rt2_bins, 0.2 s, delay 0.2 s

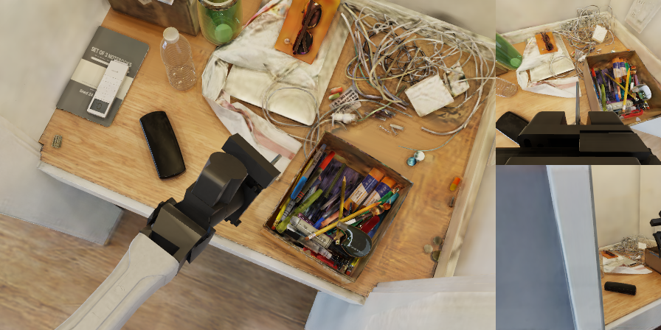R 510 -99 146, 65 -20 -74, -29 -96 0, 7. Camera 360 -186 1007, 23 11 -97, 45 -89 0

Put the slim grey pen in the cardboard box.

0 137 109 132 128 125 123 255
